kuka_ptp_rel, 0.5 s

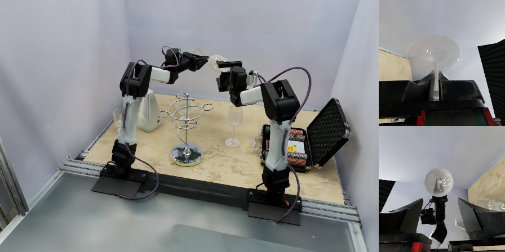R joints 34 97 64 40 15 84, 453 -12 319, 94 33 10, 11 -3 -99, 88. L joints -13 114 88 35 22 -90, 553 72 334, 80 -59 13, -15 2 99, 10. Camera -829 -173 859, 81 19 -55, 23 -97 0

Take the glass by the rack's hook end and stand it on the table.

R: PTP_REL {A1 0.00, A2 0.00, A3 0.00, A4 -0.22, A5 0.00, A6 0.00}
R: GRIP(87.8)
L: PTP_REL {A1 -0.03, A2 0.01, A3 0.22, A4 -0.29, A5 -0.03, A6 0.00}
L: GRIP(0.0)
